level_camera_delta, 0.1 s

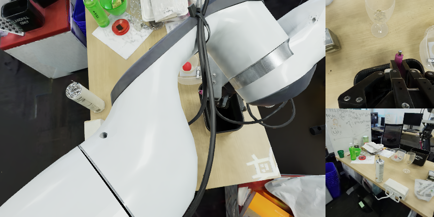R 39 546 211, -46 89 4, 10 0 99, 11. Camera 825, -16 94 29, 99 17 0

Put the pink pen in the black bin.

R532526497510492511489
